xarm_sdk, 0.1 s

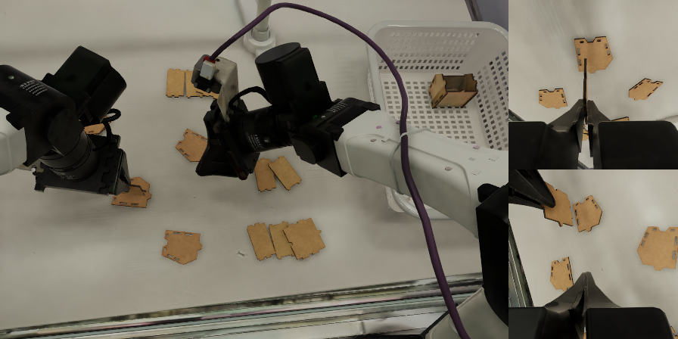R 272 22 94, 1 85 -53, 85 -29 -44, 0. L 245 141 88, 8 1 -100, 99 -14 7, 3. Camera 21 5 719, 37 -9 -93, -2 -100 9
right.set_servo_cartesian([272.2, 22.1, 94.2, -140.2, -46.4, 40.2])
right.set_gripper_position(0)
left.set_servo_cartesian([245.2, 140.9, 87.9, 175.8, -0.9, 82.3])
left.set_gripper_position(25)

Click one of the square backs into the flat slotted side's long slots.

right.set_servo_cartesian([273.5, 47.3, 106.7, -151.3, -63.7, 57.1])
left.set_servo_cartesian([242.4, 143.9, 75.5, 179.9, -0.1, 84.2])
left.set_gripper_position(0)
